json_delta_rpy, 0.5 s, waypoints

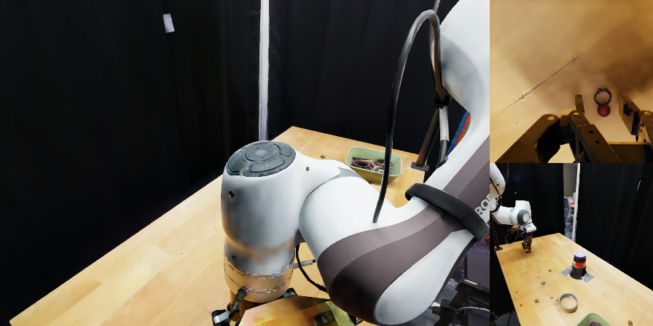R 482 480 22, 0 1 -100, 56 83 0, 42. Camera 357 658 484, 55 -67 -50, -78 -63 -1

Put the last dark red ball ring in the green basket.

{"arm": {"position": {"x": -0.8, "y": 2.4, "z": -6.1}, "rotation": {"roll": -0.3, "pitch": -0.1, "yaw": -0.6}}}
